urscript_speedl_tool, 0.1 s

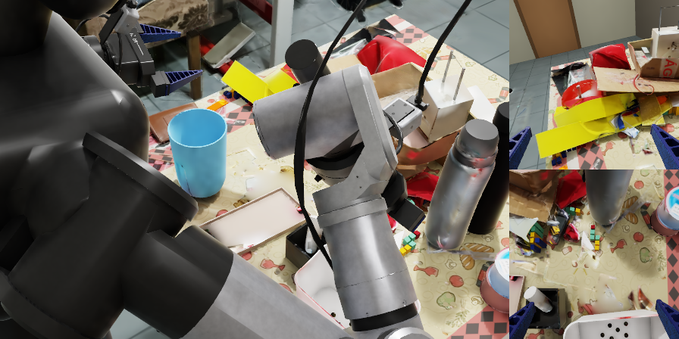R 174 658 592, 41 82 39, 66 2 -75, 103. L -121 653 939, 89 13 44, 42 15 -90, 103. Camera 875, 0 71 70, 100 0 0

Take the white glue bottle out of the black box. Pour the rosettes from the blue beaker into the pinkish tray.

speedl(in_tool([-0.018, -0.037, -0.045, 0.00, -0.36, 0.02]), a=5) # right
rq_move(0) # right
speedl(in_tool([-0.048, -0.025, -0.151, -0.10, 0.50, 0.25]), a=5) # left
rq_move(0) # left
